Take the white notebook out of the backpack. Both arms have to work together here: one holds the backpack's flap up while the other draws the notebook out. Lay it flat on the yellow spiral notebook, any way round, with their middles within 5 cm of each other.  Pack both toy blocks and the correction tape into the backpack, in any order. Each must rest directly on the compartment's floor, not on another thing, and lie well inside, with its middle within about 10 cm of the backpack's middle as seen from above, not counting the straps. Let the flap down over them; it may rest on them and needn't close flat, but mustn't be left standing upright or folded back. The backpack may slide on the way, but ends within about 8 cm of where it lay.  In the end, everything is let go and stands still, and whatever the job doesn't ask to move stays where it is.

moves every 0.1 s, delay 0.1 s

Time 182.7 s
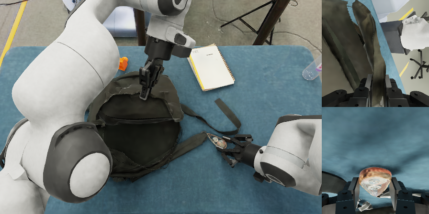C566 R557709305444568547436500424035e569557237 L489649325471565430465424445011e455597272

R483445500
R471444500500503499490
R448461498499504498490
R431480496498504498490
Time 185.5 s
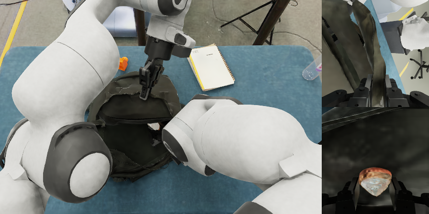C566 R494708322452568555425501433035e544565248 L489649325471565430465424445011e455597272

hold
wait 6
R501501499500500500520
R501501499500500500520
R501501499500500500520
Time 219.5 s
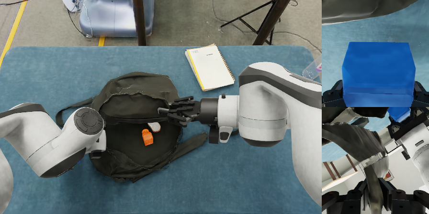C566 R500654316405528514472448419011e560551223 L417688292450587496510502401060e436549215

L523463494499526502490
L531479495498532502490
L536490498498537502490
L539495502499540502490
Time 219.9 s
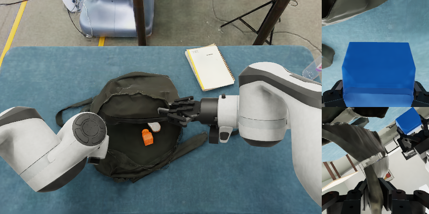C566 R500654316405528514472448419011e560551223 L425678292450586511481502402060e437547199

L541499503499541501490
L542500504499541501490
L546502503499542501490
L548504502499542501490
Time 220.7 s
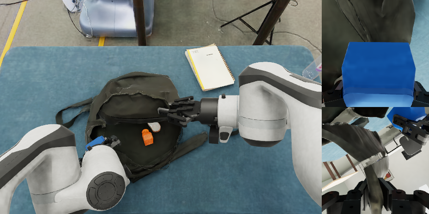C566 R500654316405528514472448419011e560551223 L453680294474585546414502449060e438548194

L547523518494538500490
L544528529493536500490
L536533535494531499490
L529538537495527499490
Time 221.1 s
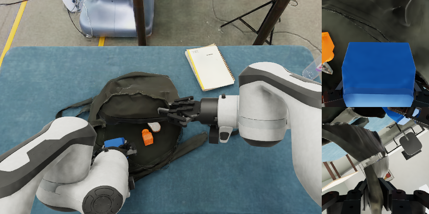C566 R500654316405528514472448419011e560551223 L465683298491585552401499485060e439548205

L519542533498522498490
L512543529501518498490
L506541525502514497490
L505539523503511497490
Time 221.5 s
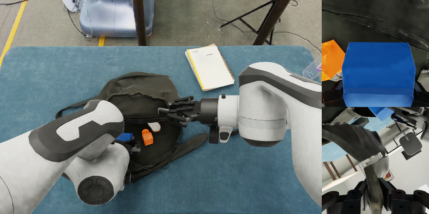C566 R500654316405528514472448419011e560551223 L468693304502584554400498507060e440551222

L502534524502506497490
L500531524501503498490
L492534524
L489535523
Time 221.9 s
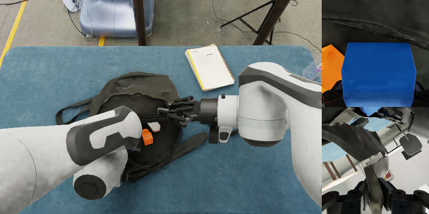C566 R500654316405528515472448419011e560551223 L468699308507582556401500514060e440554231

L493527519
L499519515
L503512511
L504508509
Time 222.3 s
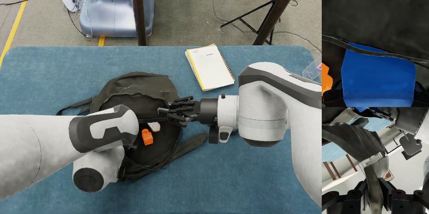C566 R500654316405528515472448419011e560551223 L465704311507583555401499513060e439557238

L503506508
L502506508
L501506507
L500506505
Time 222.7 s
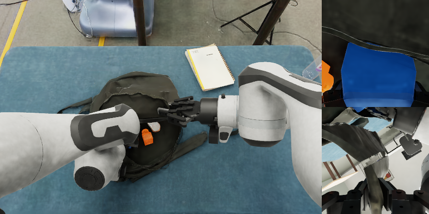C566 R500654316405528515472448419011e560551223 L466704312507583555401500513060e439558239

L500505503
L500502501
hold
hold
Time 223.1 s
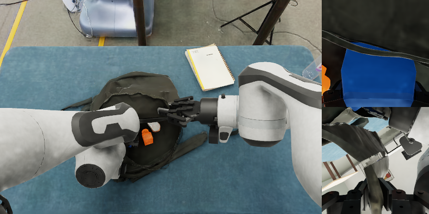C566 R500654316405528515472448419011e560551223 L466706313508583555401500513060e439559241

L500498499
L500498499
L499498499
L499498499
L499498499
L499498499
L499498499
L499498499500500500514
L499498499500500500514
L499498499500500500514
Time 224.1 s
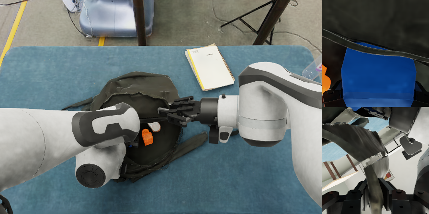C566 R500654316405528515472448419011e560551223 L466706313508583555401500513067e439559241

L499499499500500500507
hold
L499500498
L500500498
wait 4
L500487493500499500500
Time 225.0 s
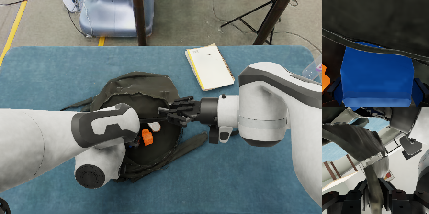C566 R500654316405528515472448419011e560551223 L466705313508583555401500513074e439558239

L500473486500497500500
L499460478500493500500
L498451473501489500500
L494448467502480501500
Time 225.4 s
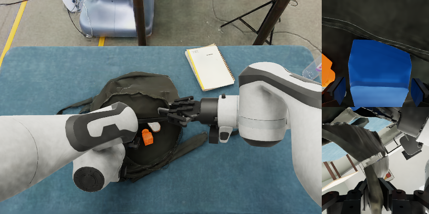C566 R500654316405528515472448419011e560551223 L466698309505584555400502507074e439554231

L490448461503472502500
L471453463502466502500e499481400
L452457467503462503500e499488397
L425463475502459504500e497494405
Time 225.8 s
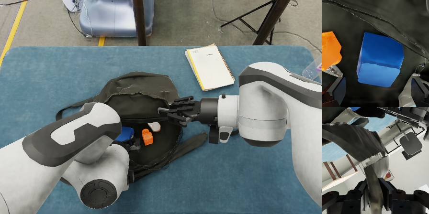C566 R500654316405528515472448419011e560551223 L464686301491583554402503479074e440549211

L407467481502459504500e496500416
R499502493512499499490 L398472487501462503500
R499505486524498498490 L399476491500466502500
R499508479534498498490 L403479495500469500500
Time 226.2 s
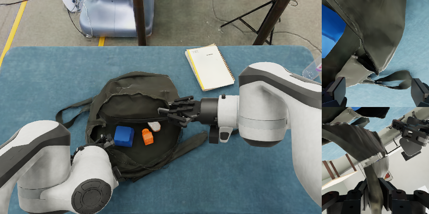C566 R500654316405528515473456414011e560550222 L436678296466582547419501441074e440548192

R498511473539499498490 L406482498499472500500
R498516470541500499490 L436489499499481499500
R498519469542500499490 L465495500498490499500
R499522469542500499490 L489498502498496499500
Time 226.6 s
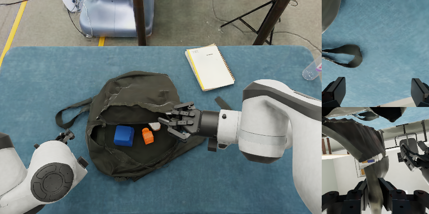C566 R500657308405520523475493403011e560550221 L413673294456581538436501423074e439549186

R499525470542500499490 L499499503
R499530473542500499490 L500499503
R499534475542500499490 L500499503
R500538479541500499490 L500499503
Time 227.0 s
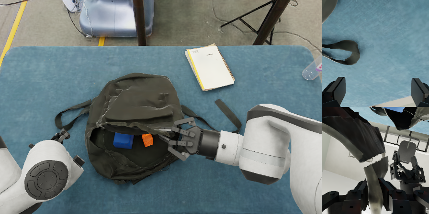C566 R500663299404510527478535409011e561552226 L413673294456582537437501423074e439549186

R500540481540500500490 L500499504
R500541485536501500490 L500500503
R500541487533501500490 L500501502
R500532493523500501490 L500502501
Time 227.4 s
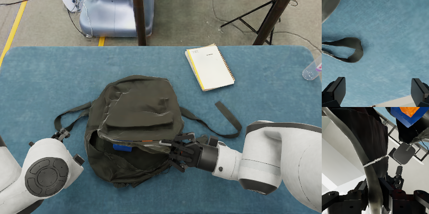C566 R501672292404499528479567429011e563557239 L413673294456582537436501423074e439549186

R500523499513500501490 L500502500
R500514503507500501490 L500502500
R500508505504500501490
R500505505
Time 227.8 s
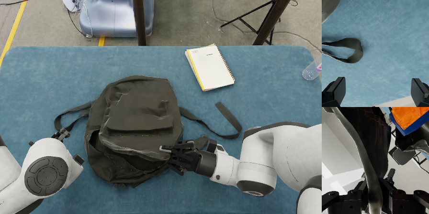C566 R501676291404496527478574436011e564562247 L413673294456582536437500423074e439549186

R500505504
R500506503
R500506502
R501504501
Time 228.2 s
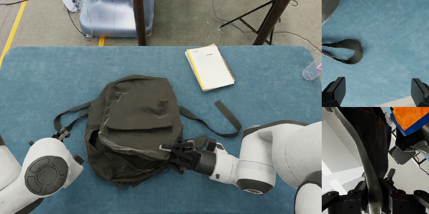C566 R501677292404495527478575438011e564563249 L413673294456582536437500423074e439549187

R501502501
hold
R500498501
R500497501
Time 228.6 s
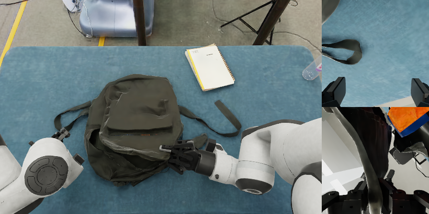C566 R501678292404494527478575438011e565565250 L413673294456582536437500423074e439549187

R500497500
R500498500
R500498500
R500498500
R500498500
R500498500
R500498500499500500539
R500498500499500500539
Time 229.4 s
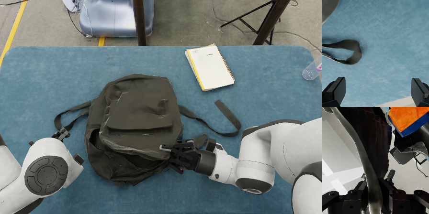C566 R501678292404494528477575438016e565564250 L413673294456582536437500423074e439549187

R500498500499500500538
R500499499499500499529
R499500499499500499521
R499501498499500499513
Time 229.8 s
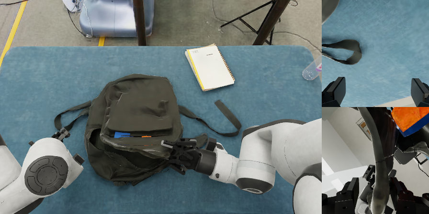C566 R501677293404494528477575438045e565564250 L413673294456582536437500423074e439549187

R499502498499500499505
R499502497
R499502498
R499502498
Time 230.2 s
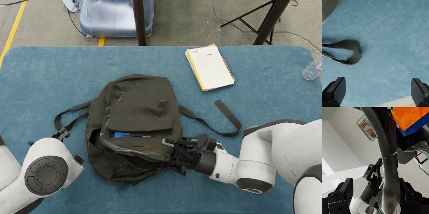C566 R501677292404494528477575437050e565564249 L413673294456582536437500423074e439549187

R499502500
R499502500
hold
hold
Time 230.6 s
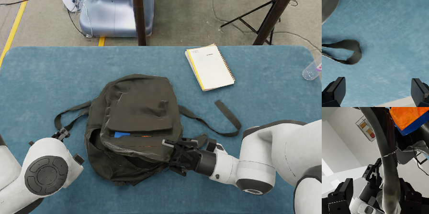C566 R501677292404494528478575437050e565564249 L413673294456582536437500423074e439549187

R516502495
R533502489
R549496486498500496500
R561488486496500492500
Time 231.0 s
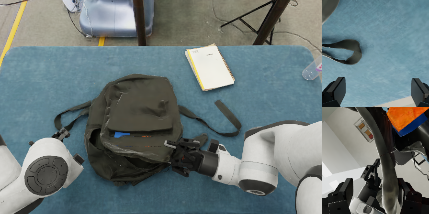C566 R506679290404497527479575437050e566562246 L413673295456582536437500423074e439549187

R566470490491500484500
R566455493487499476500
R564442495485498470500
R562433495484498467500
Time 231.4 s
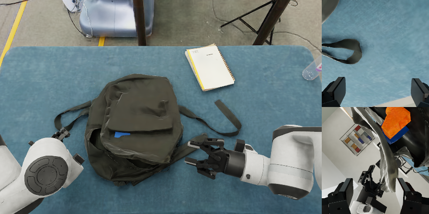C566 R526673290405519525495569427050e568554226 L413673295456582536437500423074e439549186

R561431493484499466500
R562435491484500466500
R544458491489501476500
R526479493494501485500
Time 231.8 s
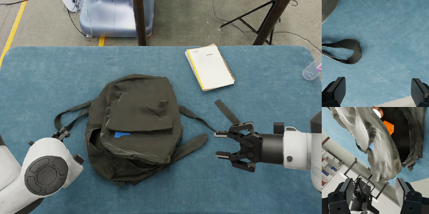C566 R544652291417552519517556419050e562548193 L413673295456582536437500423074e439549186

R511499493496500493500
R505511493496499497500
R504515493496498498500
R504513494496498498500
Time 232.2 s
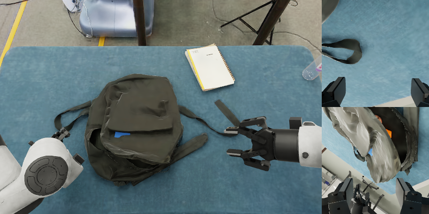C566 R546650290420556520518555418050e559549184 L413673295456582536437500423074e439549186

R504509497497498499500
R503505499
R502501501
R502498502
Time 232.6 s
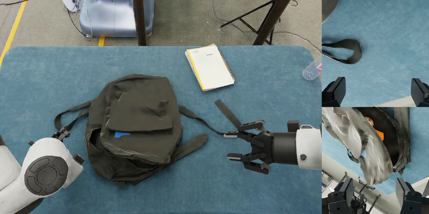C566 R546653289420558517519552417050e559549186 L413673295456582536436500423074e439549186

R501496503
R500496502
R499497501
hold
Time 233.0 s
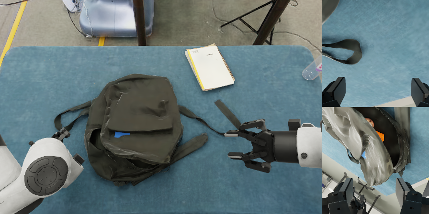C566 R547652290421558517520552417050e560549186 L413673294456582536436500423074e439549186

hold
R499499498
hold
hold
hold
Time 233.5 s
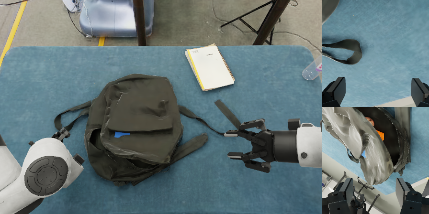C566 R547652290420558517520552417050e560549187 L413673294456582536436500423074e439549186

hold
hold
hold
hold
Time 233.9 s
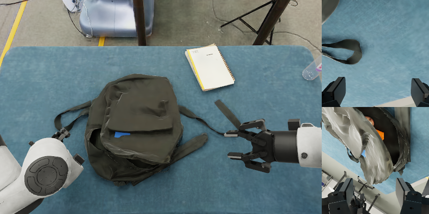C566 R547652289420558517520552417050e560549187 L413673294456582536437500423074e439549186

hold
hold
hold
hold
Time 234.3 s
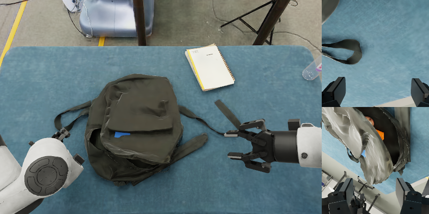C566 R547652289420558517520552417050e560549187 L413673294456582536437500423074e439549186

hold
hold
hold
hold
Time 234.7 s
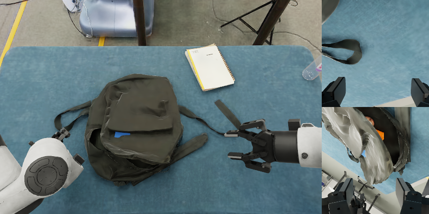C566 R547652289420558517520552417050e560549187 L413673294456582536437500423074e439549186

done
